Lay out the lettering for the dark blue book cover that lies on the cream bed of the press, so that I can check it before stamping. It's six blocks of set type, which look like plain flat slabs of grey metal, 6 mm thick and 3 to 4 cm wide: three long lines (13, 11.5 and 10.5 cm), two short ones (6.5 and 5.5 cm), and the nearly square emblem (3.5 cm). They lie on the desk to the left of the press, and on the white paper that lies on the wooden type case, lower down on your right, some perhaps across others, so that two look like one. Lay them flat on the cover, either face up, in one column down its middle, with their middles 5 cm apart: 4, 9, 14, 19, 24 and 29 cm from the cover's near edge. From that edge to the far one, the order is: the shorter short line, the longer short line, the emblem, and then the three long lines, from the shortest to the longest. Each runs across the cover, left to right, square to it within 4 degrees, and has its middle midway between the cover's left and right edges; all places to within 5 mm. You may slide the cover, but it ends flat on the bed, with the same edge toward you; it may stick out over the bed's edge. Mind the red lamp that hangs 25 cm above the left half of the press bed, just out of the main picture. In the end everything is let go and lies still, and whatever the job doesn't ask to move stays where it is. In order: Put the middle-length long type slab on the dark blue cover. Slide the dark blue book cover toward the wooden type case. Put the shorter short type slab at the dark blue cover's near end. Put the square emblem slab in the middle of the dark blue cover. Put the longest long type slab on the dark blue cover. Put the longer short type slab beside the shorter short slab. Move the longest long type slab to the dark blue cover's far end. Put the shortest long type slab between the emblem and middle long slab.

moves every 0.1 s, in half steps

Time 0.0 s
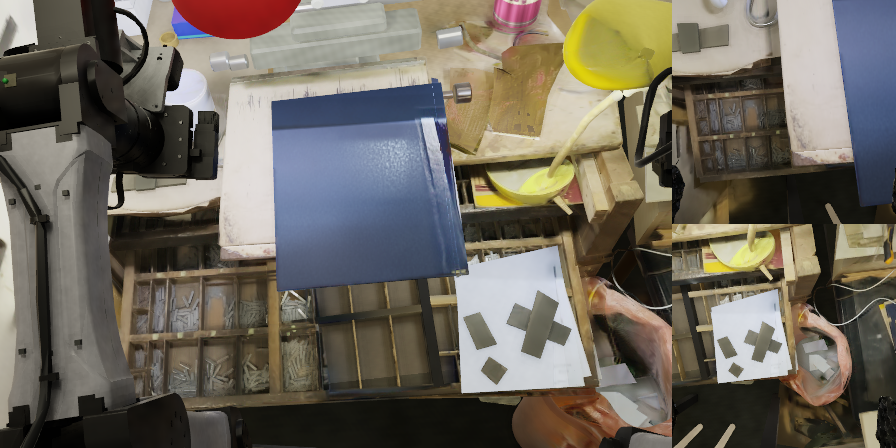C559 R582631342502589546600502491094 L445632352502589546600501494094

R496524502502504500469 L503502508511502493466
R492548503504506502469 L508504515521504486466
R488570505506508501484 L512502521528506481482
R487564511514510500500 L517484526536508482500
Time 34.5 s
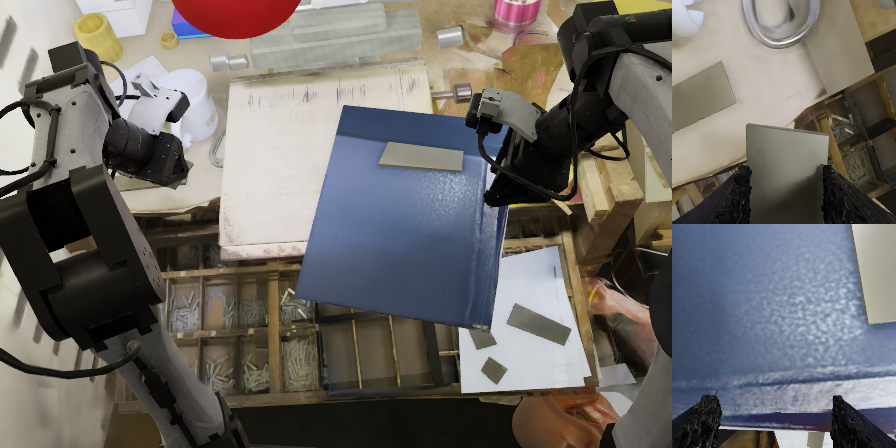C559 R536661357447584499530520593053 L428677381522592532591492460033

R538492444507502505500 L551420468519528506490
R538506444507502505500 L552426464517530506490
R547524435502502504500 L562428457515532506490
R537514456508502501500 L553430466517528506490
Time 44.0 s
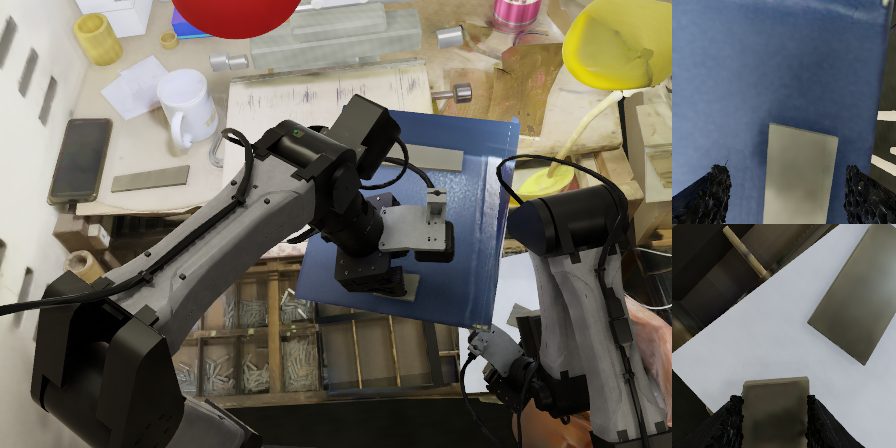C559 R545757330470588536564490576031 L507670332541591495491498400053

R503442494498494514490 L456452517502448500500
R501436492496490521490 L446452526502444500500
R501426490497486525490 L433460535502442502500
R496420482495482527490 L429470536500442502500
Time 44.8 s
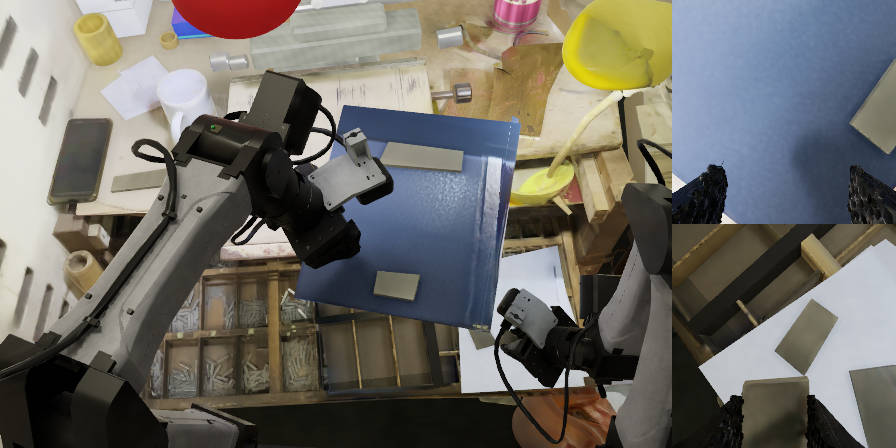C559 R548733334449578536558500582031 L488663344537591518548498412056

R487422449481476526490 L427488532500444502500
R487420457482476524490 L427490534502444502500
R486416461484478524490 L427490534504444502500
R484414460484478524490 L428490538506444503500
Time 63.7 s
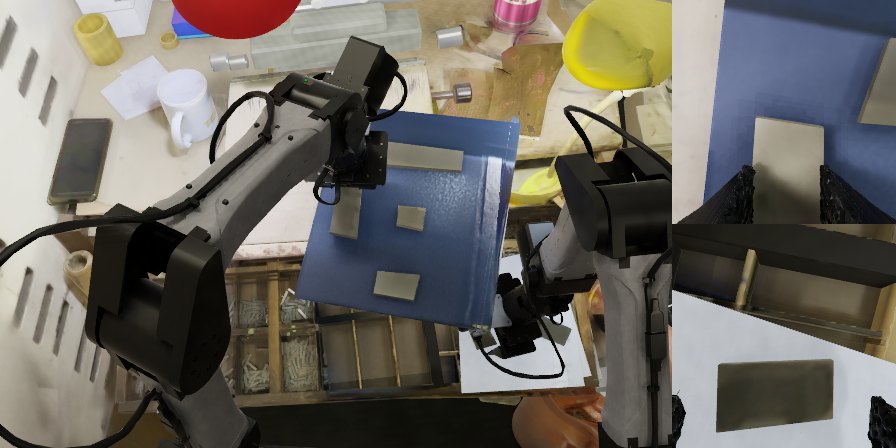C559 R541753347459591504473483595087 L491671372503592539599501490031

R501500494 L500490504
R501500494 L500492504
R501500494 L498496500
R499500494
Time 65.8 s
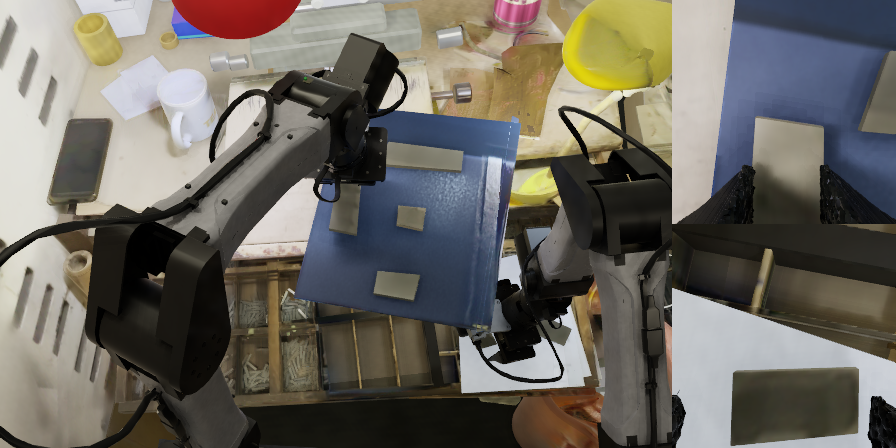C559 R541756345459591501473487595087 L491671373502592540600502491031

R496508517504502504500 L500522496
R496508521506502503500 L500520498
R496506523506502503500 L500518500
R494504523508502503500 L500514500
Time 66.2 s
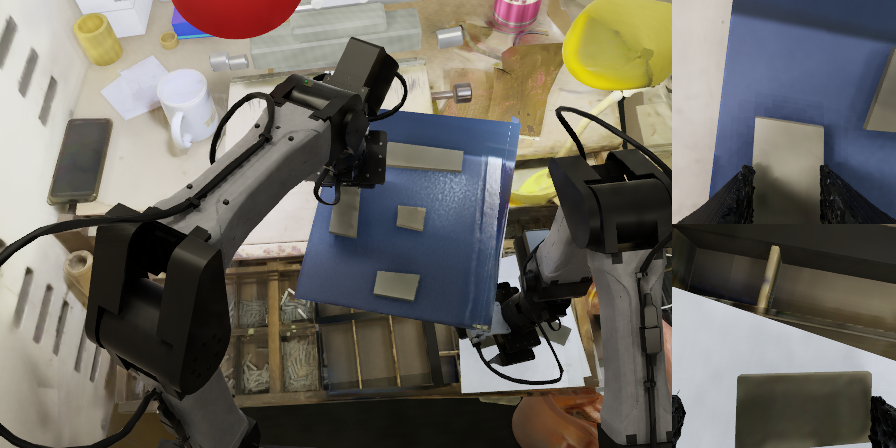C559 R541758344459591499473488596087 L491672373502592540600502491031

R495502525508502503500 L500512500
R495502525508502503500 L500514498
R494502523508502503500 L500514498
R495500525508502503500 L500510498
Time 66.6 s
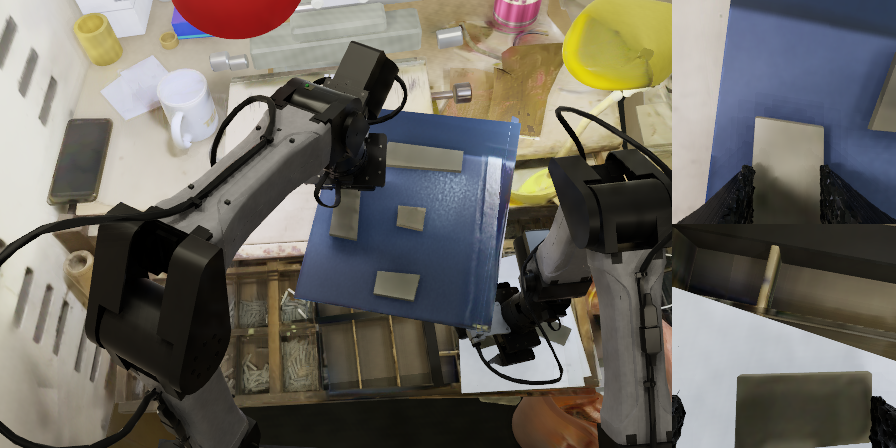C559 R541758344459591499473488596087 L491673372502592540600502492031

R494500523508502503500
R496500523508502503500
R496500521506502503500
R496500521506502503500
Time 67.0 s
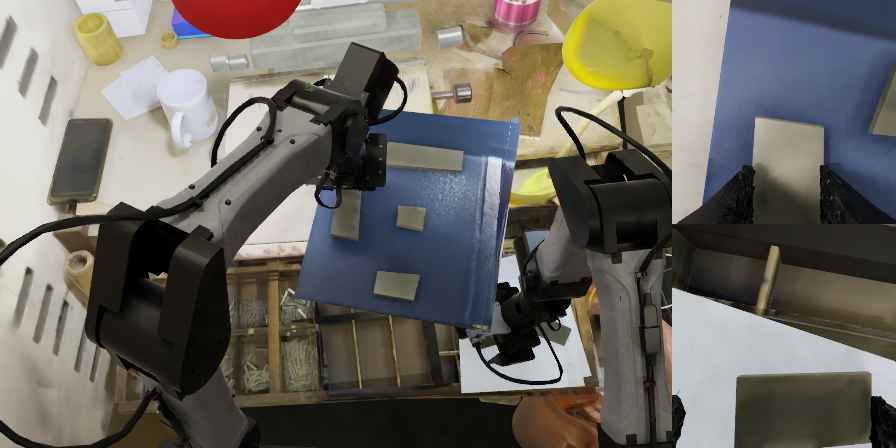C559 R541758344458591500473488596087 L491673373502592540600501493031

R496500521506502503500
R496500523510504503500
R497498525512504503500
R498500522512504503500
R498502522512504503500
R500502516508504501500
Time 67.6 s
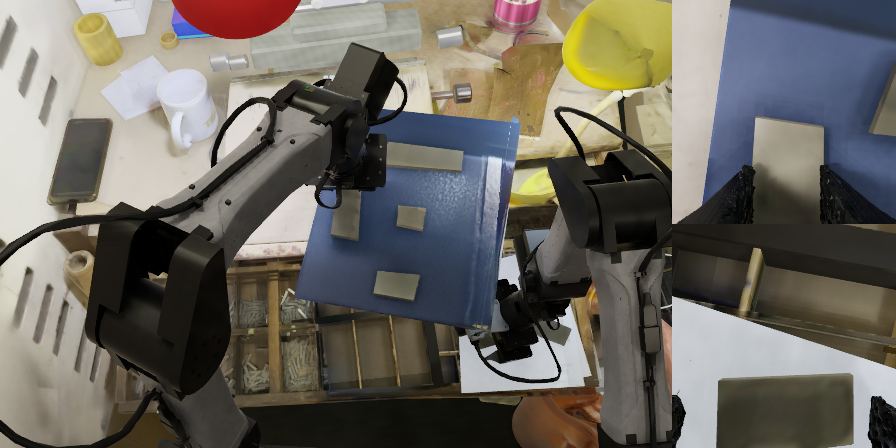C559 R541758346457590503474485595087 L491673373502592540600501493031

R503502510506504499500
R503502510506504499500
R503502510506502499500
R503502508
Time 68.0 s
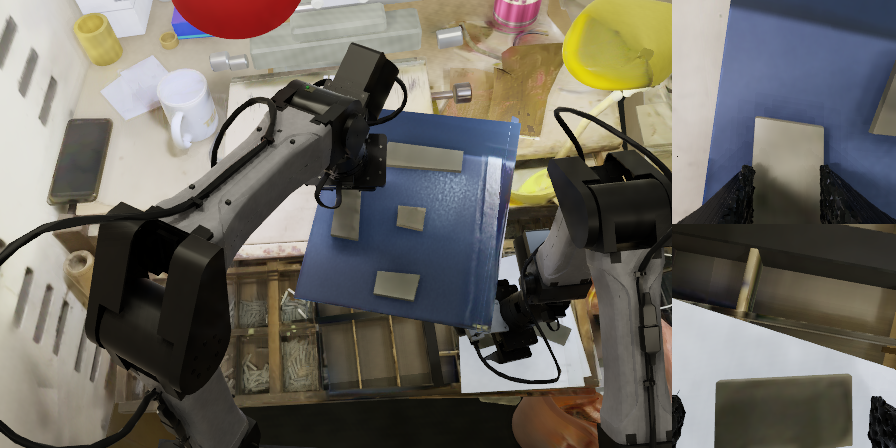C559 R540758346457590503475484595087 L491673373502592540600501493031

R503502508
R503502508
R503502508
R503500508504502498460 L500500500500500500514
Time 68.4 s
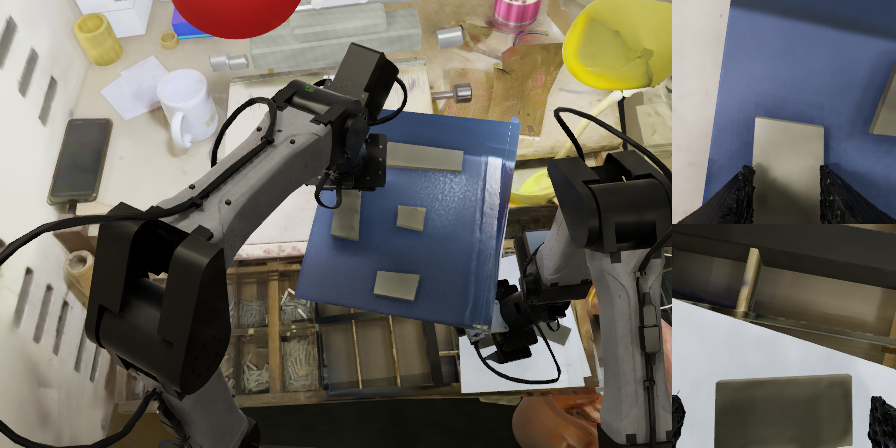C559 R540758346456590504475484595078 L491673373502592540600501493031

R503500508504502498460 L500500498500500500511
R507502505502502498460 L500500498500500500510
R507500505502500498460
R507500505502500496460 L500496500
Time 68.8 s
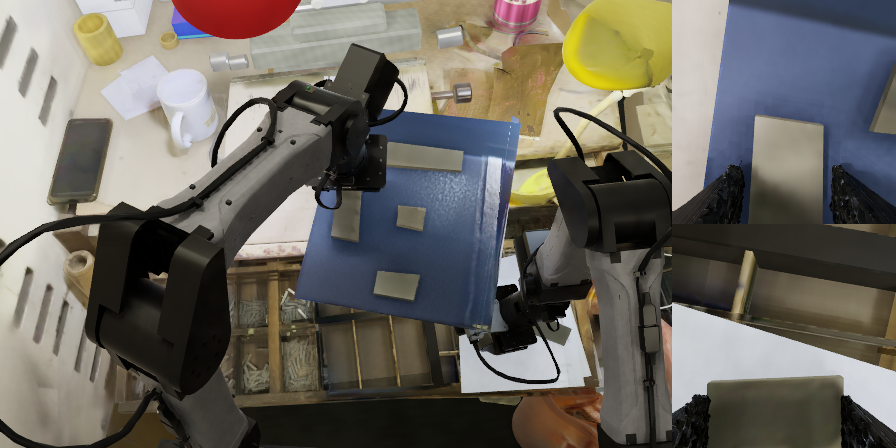C559 R540758347456590504475483595061 L491674372502592540600501493041

R507500505502500498460 L500492500
R504490498 L500490500
R503480492 L500486500
R503460488 L500476500
R505440487498502496490 L500466500
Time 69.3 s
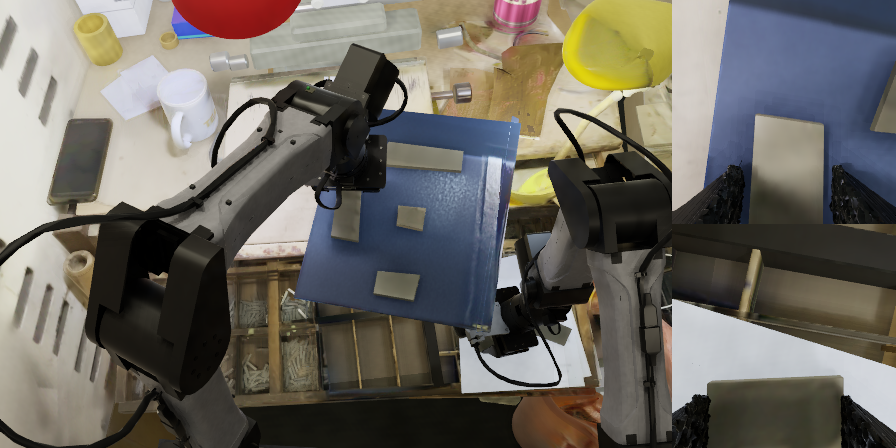C559 R541757345457590506475482595061 L491673372501592540600502493041

R515424474493510495490 L496450498502500498510
R522414463487518495490 L490440499502500498510
R528422447481522494490 L487442495502500498506
R531430432477524494490 L464444486
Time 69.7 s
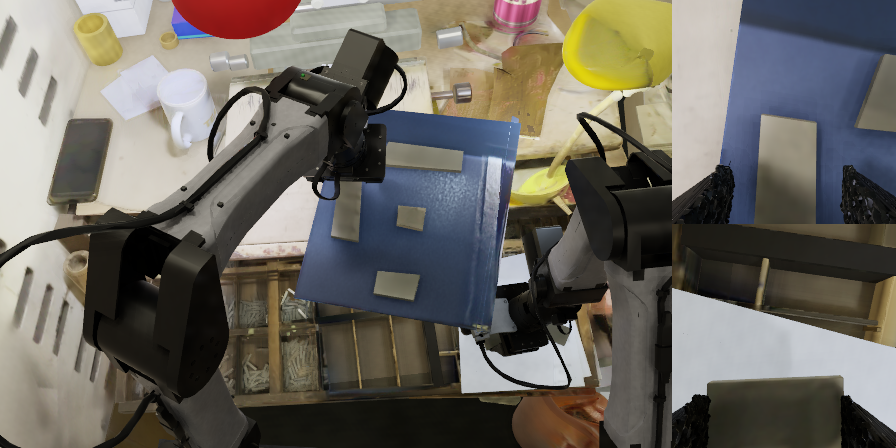C559 R543747342461592508480483597061 L491668372502591541600501493050

R538434425475526495490 L445450478
R544432419475528497490 L427454472502502500500
R531446436480522498490 L441470474
R527444435480522500490 L442486466496508500500
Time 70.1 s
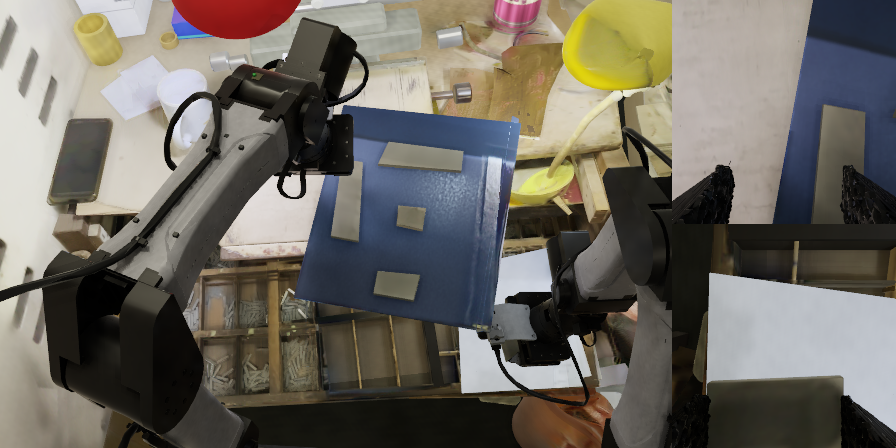C559 R549738335465593508492489599061 L480660370501589546600501496050

R525440429478524500490 L440494464492510499500
R529428416476528501490 L425496460492508499500
R523442431480522500490 L444492466494508499500
R519442430478522502490 L450490465496510496500
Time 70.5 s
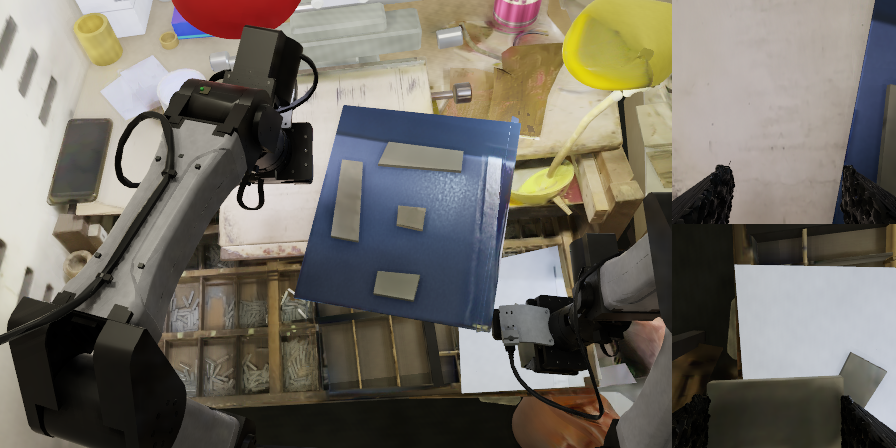C559 R554730330468594509502491600061 L469658367499589545600503498050

R516438420474524503490 L448492463496512496500
R518426410474528505490 L433492459494512497500
R510440423476522505490 L448492465496512496500
R506440421474524505490 L454490467495514494500
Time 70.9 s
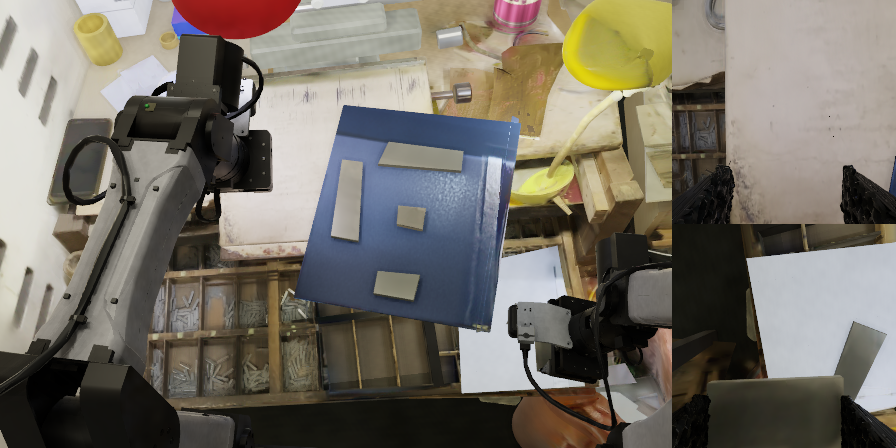C559 R558720324470595511514493599061 L457655362498588547600503499050

R501438413471526507490 L454492463495514494500
R502422409473532507490 L441490460495514494500
R499438420475526507490 L456492466495512494500
R489438419473526509490 L460490466495516494500
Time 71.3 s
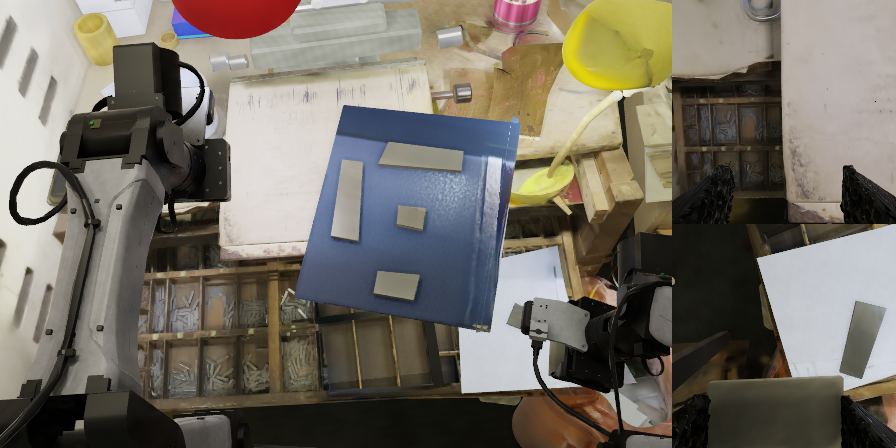C559 R559710319471595512527496596061 L446653358497588547600503500050

R485432419471528509490 L458490464495516492500
R486412427475532509490 L446484462497516492500
R488424445481526508490 L461482470501514494500
R483422450481528510490 L471478475503518494500
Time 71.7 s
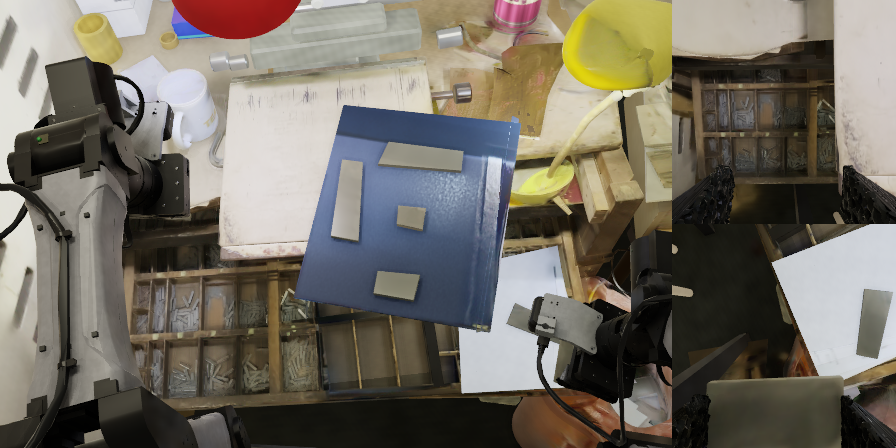C559 R559701314471595512537499593061 L435653353497590544600503502050

R476420446477532511490 L472474479505518493500
R471404451481536510490 L461472478505516491500
R475422458485528508490 L472472485507514493500
R467426457483528510490 L487474491507516493500
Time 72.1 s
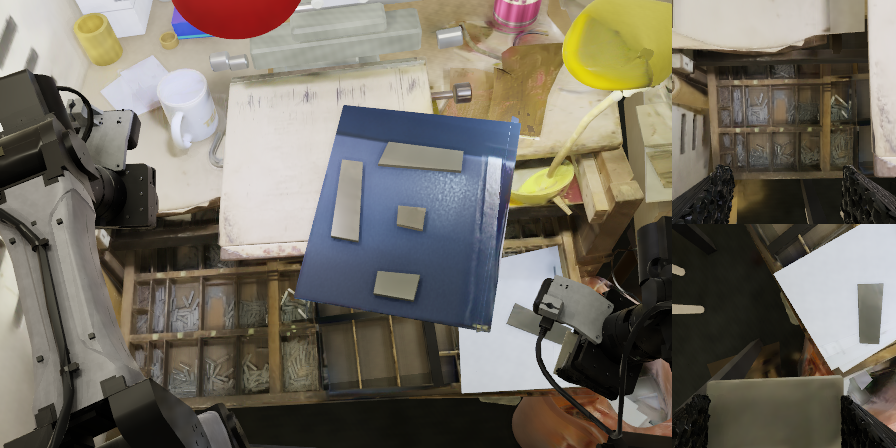C559 R557689313471595514550502587061 L427651349497589545600503501050

R461426458481532510490 L495480494505518491500
R456408466485536508490 L489478495507516491500
R469426471489530507490 L492480499507512491500
R469432475489534507490 L504488504505512491500
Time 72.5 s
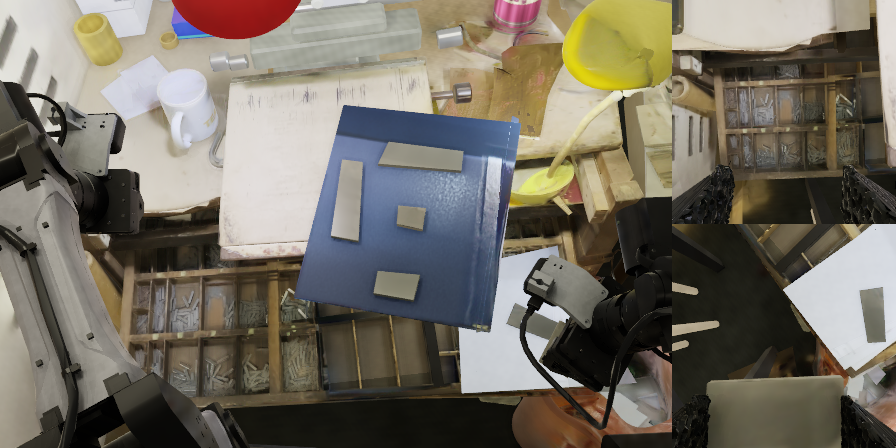C559 R551678312470594515561507579061 L423650347498588547600503498050

R465434478487538505490 L515490506503512490500
R454420487490540505490 L515490508503510490500
R452416499494544505490 L513490509503510492500
R454424505492550505490 L513490509503510492500
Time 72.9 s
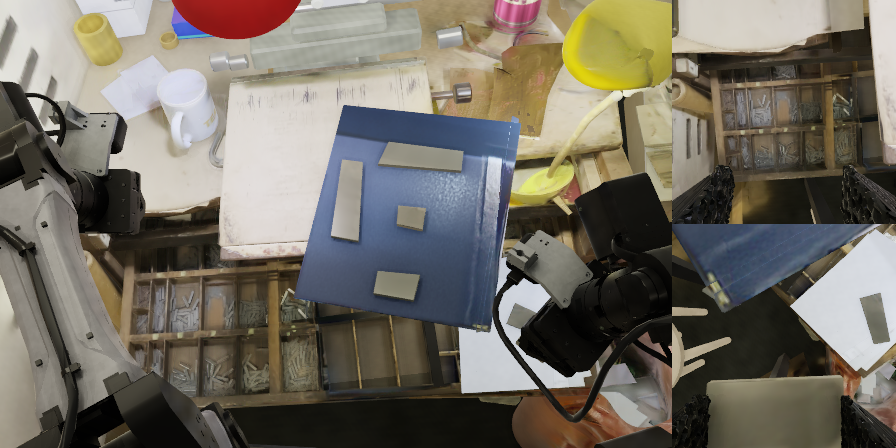C559 R543667314471594518571509570061 L424649348500588547600502496050

R458434506492550503490 L509494507503508492500
R459436514494552503490 L506498503501504494500
R458440523496552502490 L504502502
R462442524500550502490
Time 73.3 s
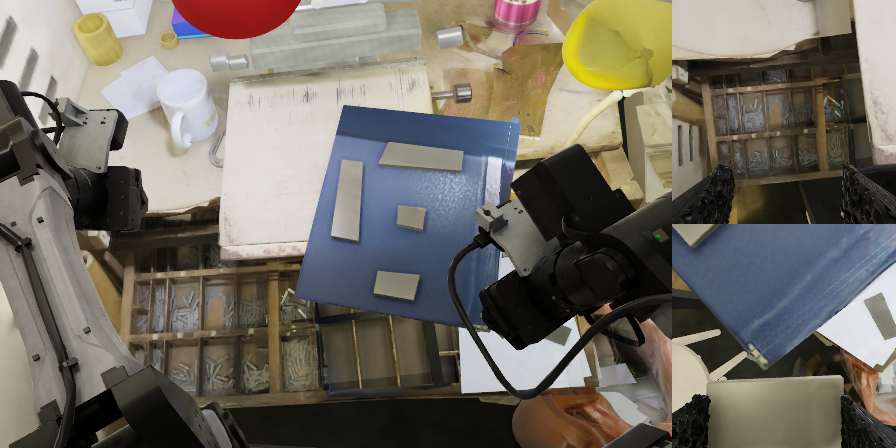C559 R534660318474594520582511557061 L425649348504588548600499493050

R459448531502550500490
R456450537504550500490
R460454538506548499490
R461462546508548499490
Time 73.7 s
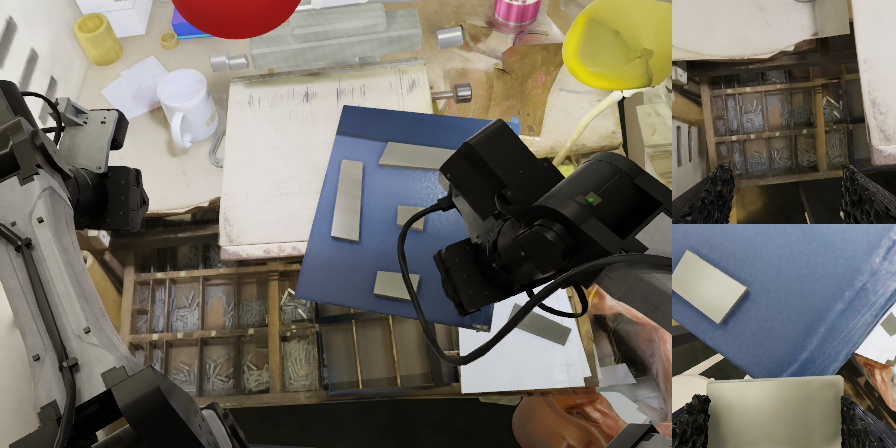C559 R524655325481595525592509537061 L425648348504588548600499493050

R457468551510548499490
R461470548510544501490
R459480553512544501490
R460488559514546500490
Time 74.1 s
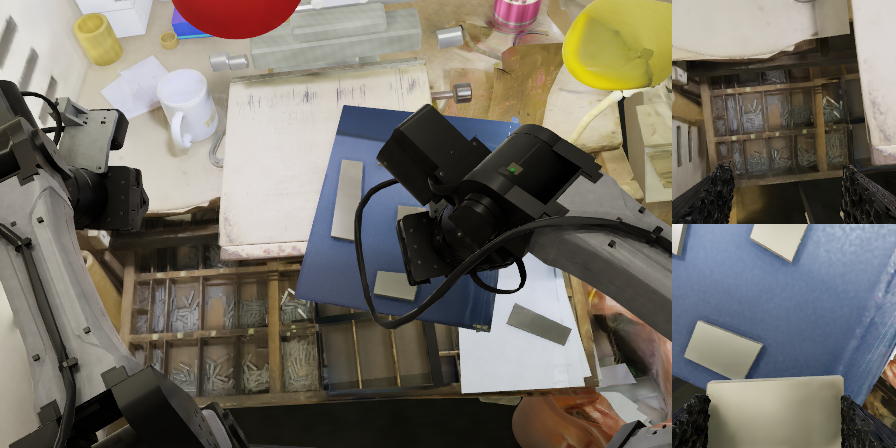C559 R516655332489595530598505518061 L425648348504588548600499493050

R463488552514540500490
R466504554514542499490
R473510549514542499490
R477510545516538498490
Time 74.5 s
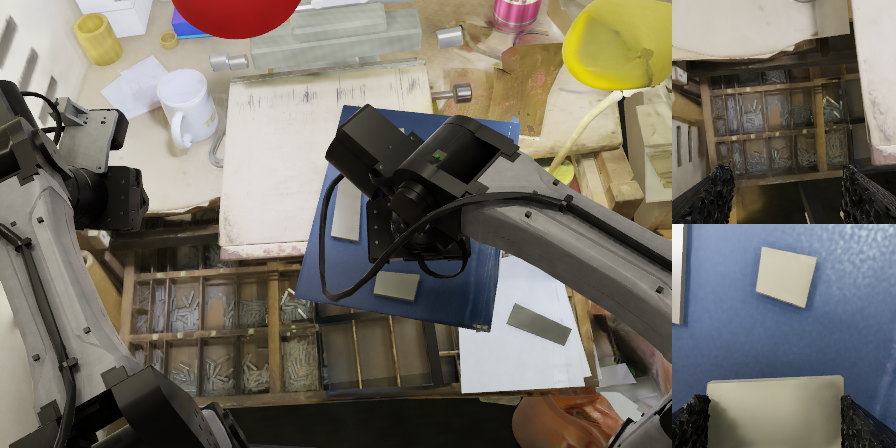C559 R510660340499594533600501499061 L425648348504588548600499493050

R486512536516538498490
R493506527516536498490
R496500521514532499490
R500498518514528499490
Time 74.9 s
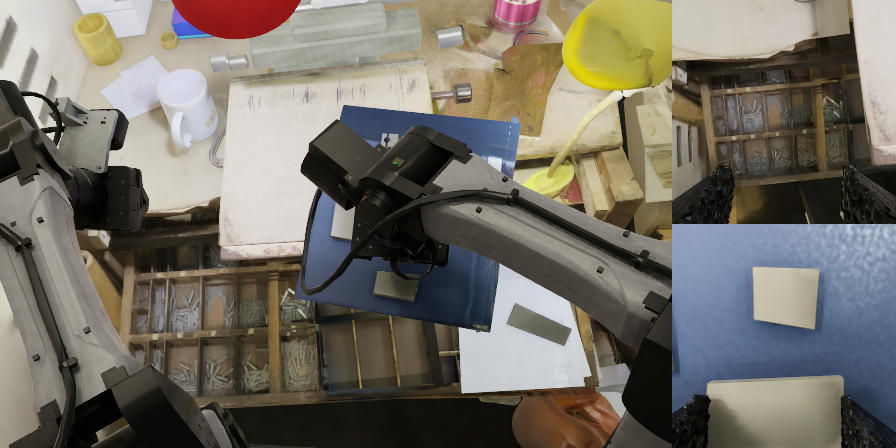C559 R508666343506593535599499485061 L425648348504588548600499493050

R501490514512520499490
R503486510510514499490
R505488506508510499490
R504492504508508499490
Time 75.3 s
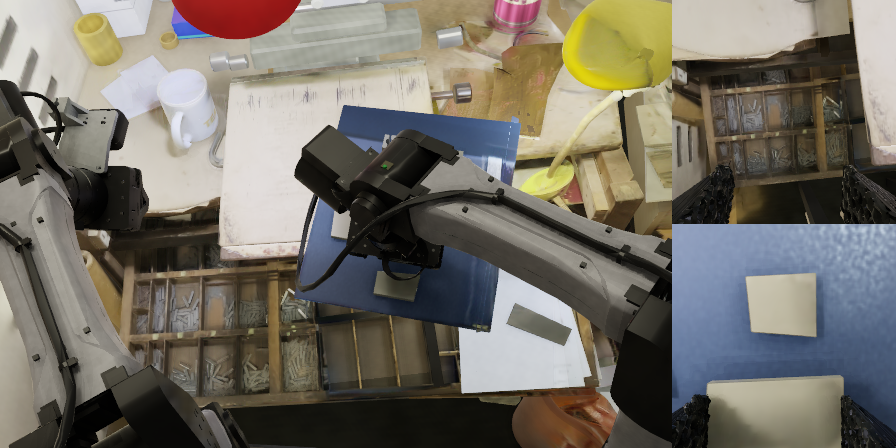C559 R507668344509592537597500476061 L425648348504588548600499493050

R504498504508506497490
R508504501506506495490
R510504499503504494490
R513504495503502494490
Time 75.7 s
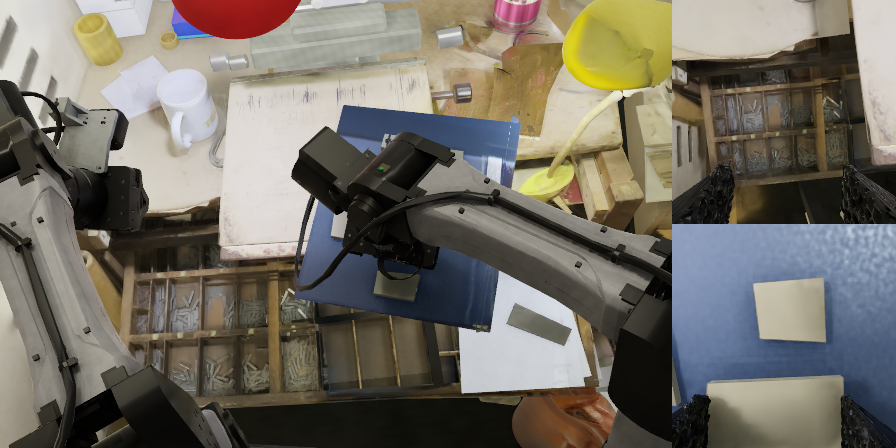C559 R506668345509592539597502474061 L425648348504588548600499493050

R513500495503502494490
R513496495503500494490
R513492495503500494490
R513492495503500494490
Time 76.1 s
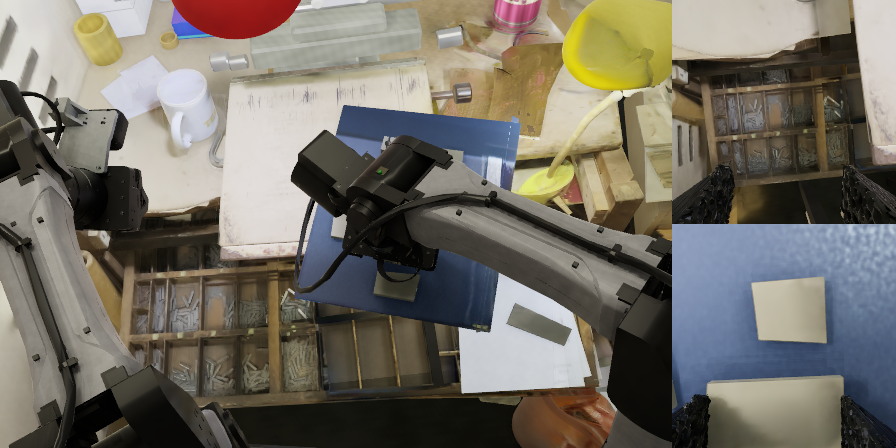C559 R507669345510592539597501474061 L425648348504588548600499493050

R513492495
R512492495
R510492497
R508492495
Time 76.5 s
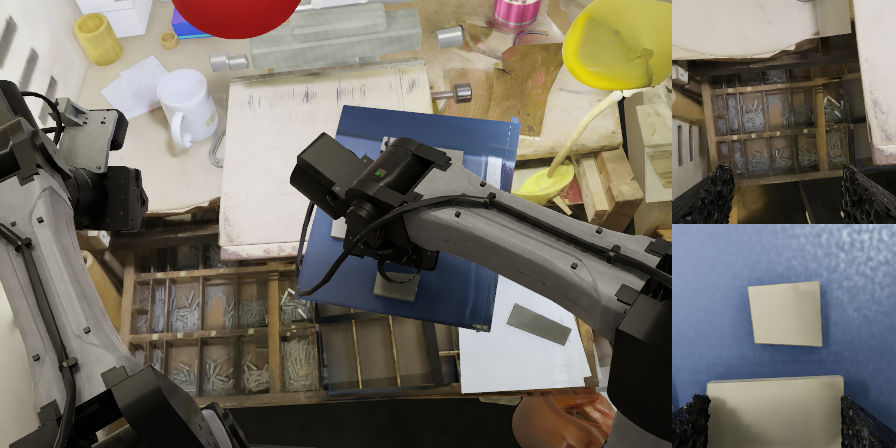C559 R507669346511591540597500474061 L425648348504588548600499493050

R506494495
R506494495
R506494495
R504494496
R504494496
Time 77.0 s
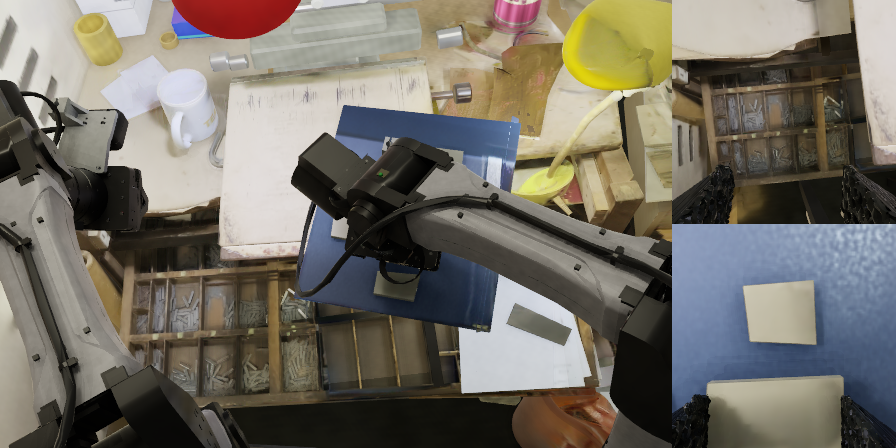C559 R508669345511591540597499474061 L425648348504588548600499493050

R502496498
hold
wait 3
R500506500
R502510500
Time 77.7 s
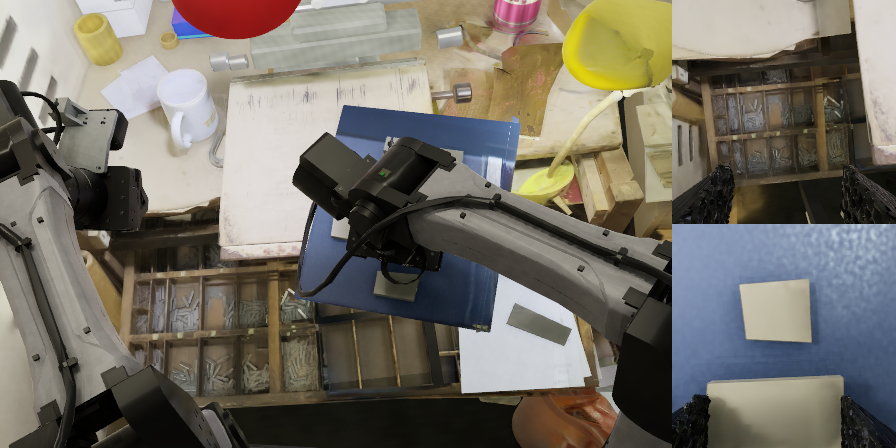C559 R508668345512591540597499474061 L425648348504588548600499493050

R502514500
R498512502
R492508505
R491506507503500506490
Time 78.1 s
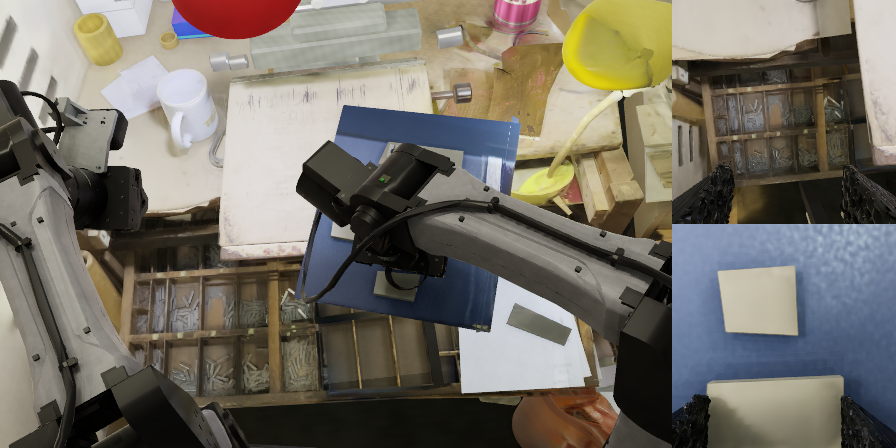C559 R510671343514591538597496474061 L425648348504588548600499493050

R489506509503500506490
R489506509503500506490
R489504509503500506490
R489504509503500506490
R489504509503500506490
R489504509503500506490
R489504509503500506490
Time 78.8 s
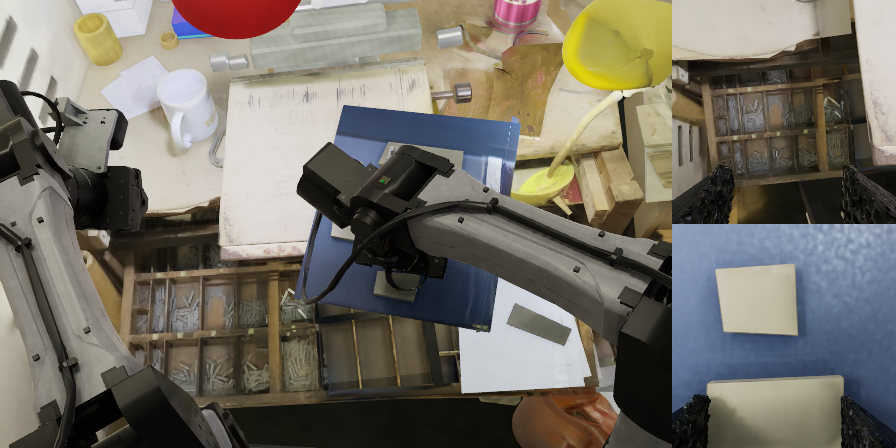C559 R510671343514591538597496474061 L425648348504588548600499493050

R491502507503500506490
R492502505
R494502503
hold
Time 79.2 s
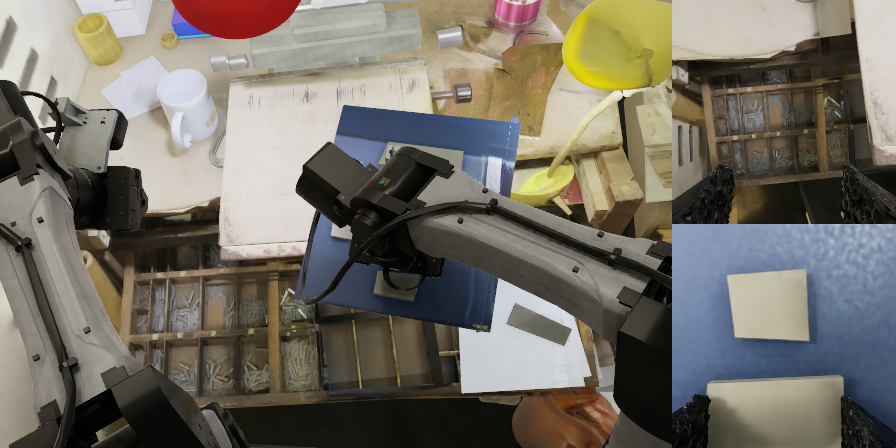C559 R509671344512591540597498474061 L425648348504588548600499493050

hold
hold
hold
hold
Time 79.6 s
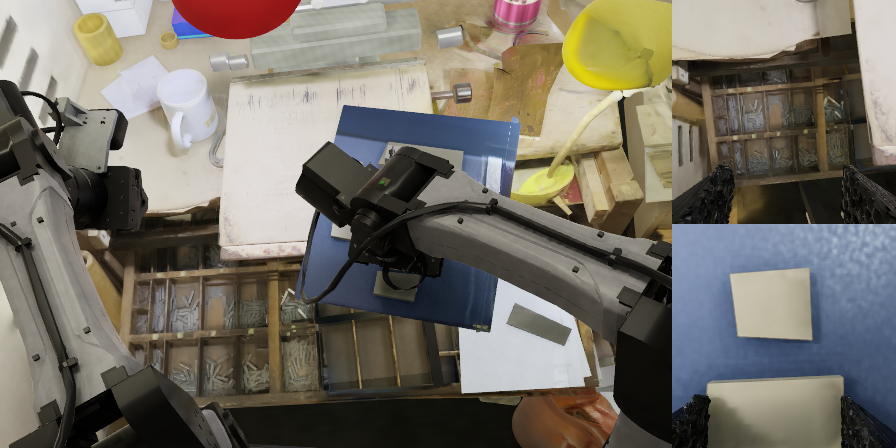C559 R508671344512591540597499474061 L425648348504588548600499493050

R500500502
R498500504
hold
hold
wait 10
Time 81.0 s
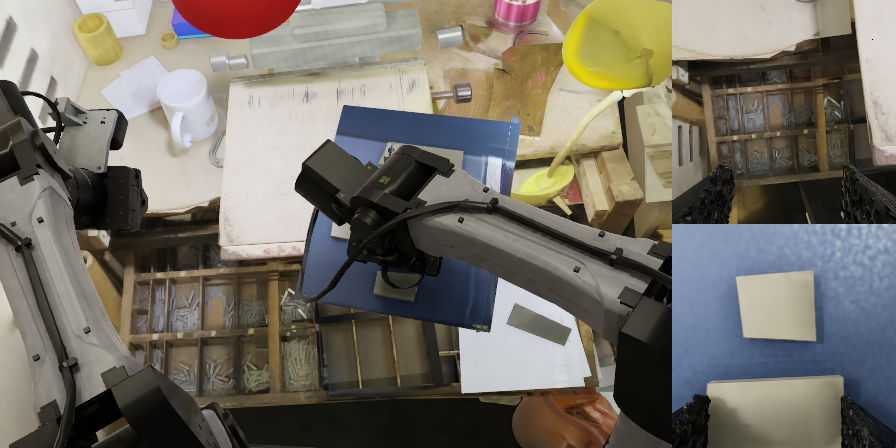C559 R508671345511591540597500474061 L425648348504588548600499493050

hold
R500504500
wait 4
R502502500
R504504502
R504504500
R504504500
R504504498
R504504498
R504504498
R504504498
R504504498
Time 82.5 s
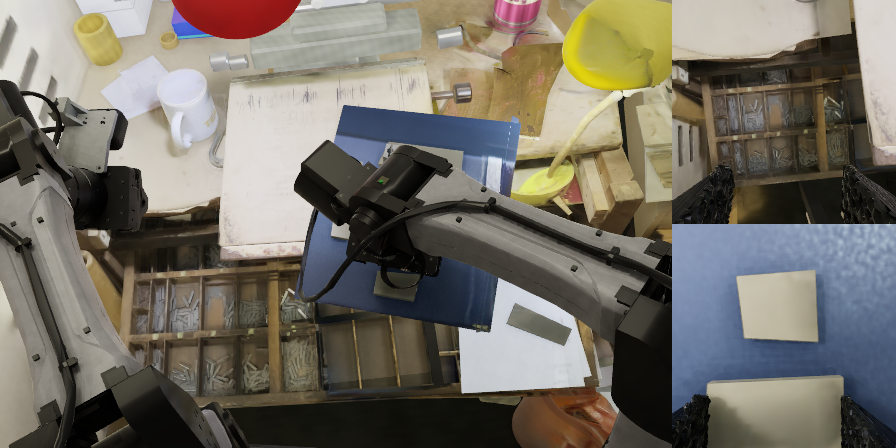C559 R508671345511591540597500474061 L425648348504588548600499493050

R504504498
R506504497
R506504497
R504502498
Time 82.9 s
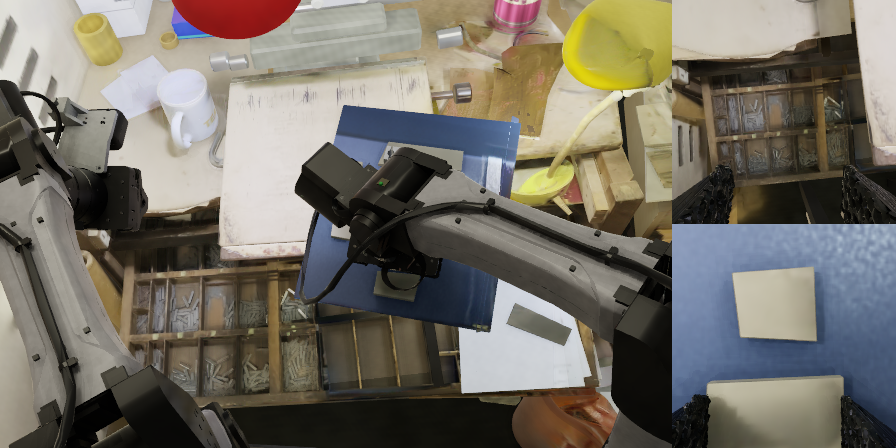C559 R508672344511591539597499474061 L425648348504588548600499493050

hold
hold
hold
R502498500500500500518
R502498500500500500518
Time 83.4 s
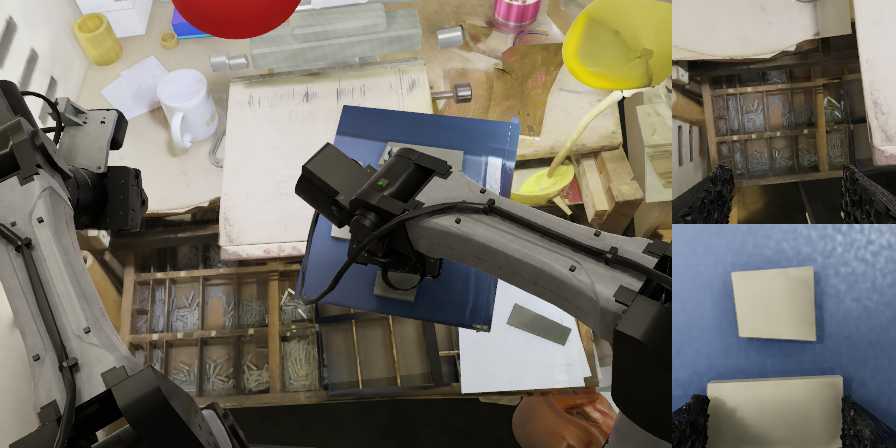C559 R508672344512591539597499475069 L425648348504588548600499493050

R502498500500500500516
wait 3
R500496500
R500494500
R500490500
R500486500
R498476502
R498466502
R495450507506498501481
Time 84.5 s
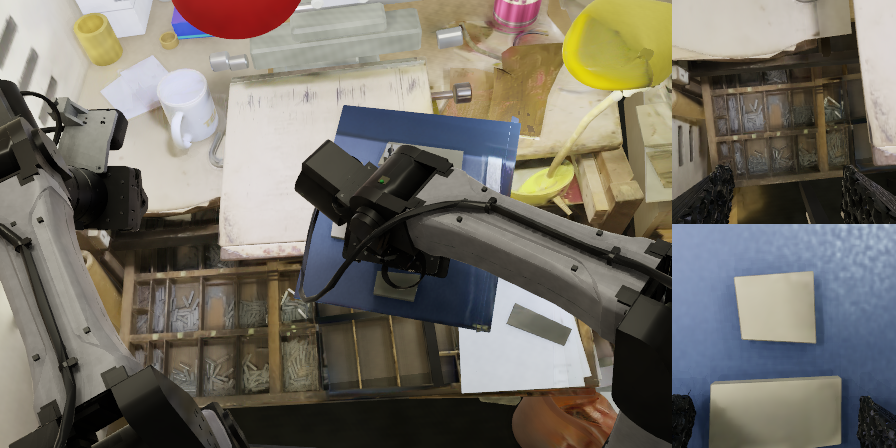C559 R508671345511591540597500475073 L425648348504588548600499493050

R491438509510494499481
R481444528516490496490
R469452548519488492500
R461466565521488490500
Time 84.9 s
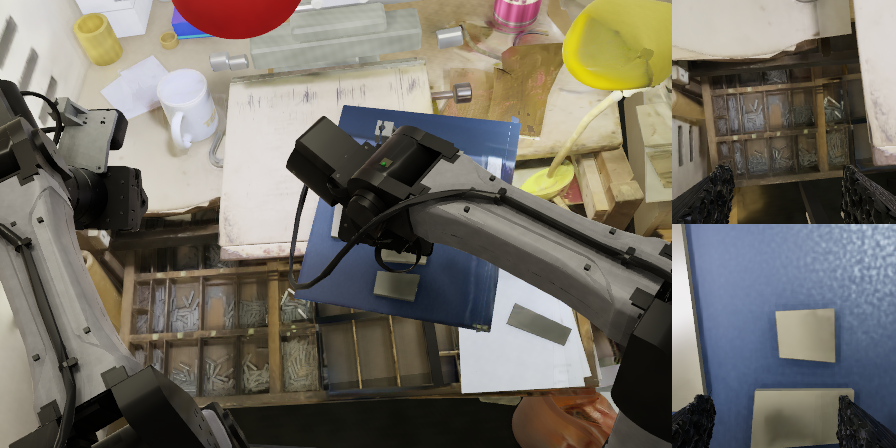C559 R504662349507588547598504479059 L425648348504588548600499493050

R452486574521488488500
R450498576519488486500
R448494576519488490500
R457484565517492494500
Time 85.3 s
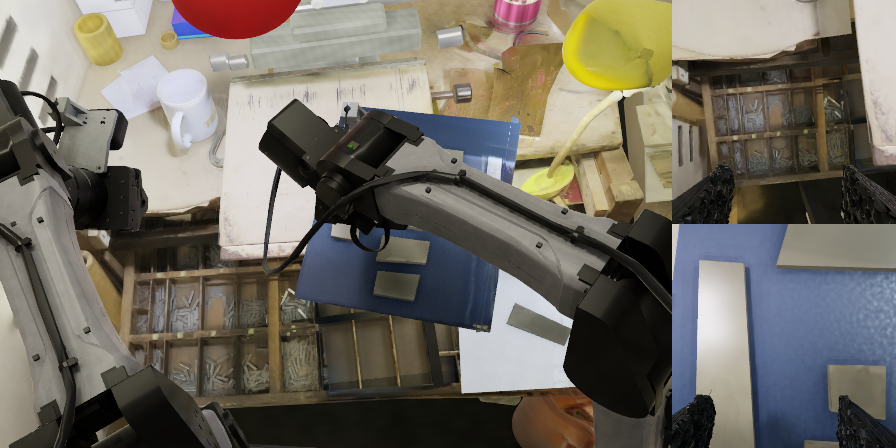C559 R497662358507585552599500486059 L425648348504588548600499493050

R464488558520494496500
R470496554520494496500
R469504552518494496500
R469506550518496496500
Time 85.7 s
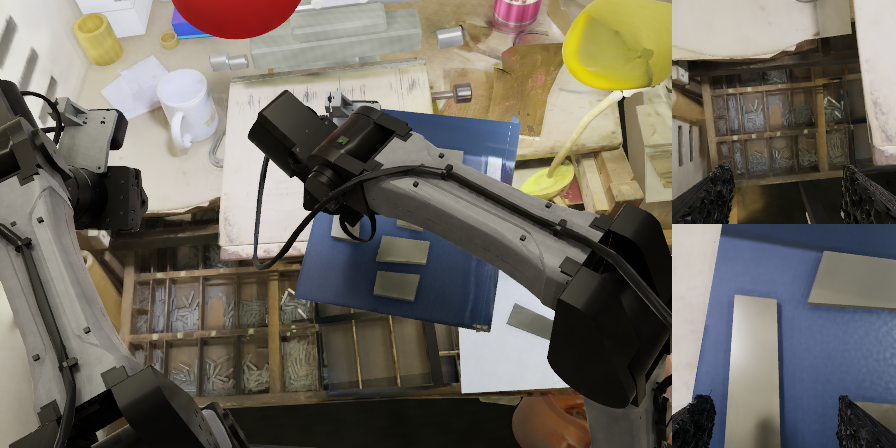C559 R494661362506582557599500489059 L425648348504588548600499493050

R476504543514498497500
R482506534514500499500
R485508530512500499500
R487514526512500499500
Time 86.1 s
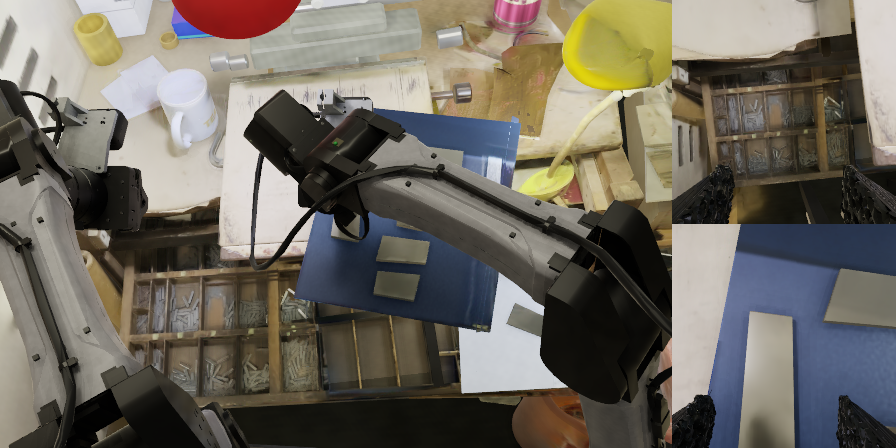C559 R492662365505580560600500492059 L425648348504588548600499493050

R492522519508500497500
R496530517508502495500
R494522515508502497500
R494514515508502497500
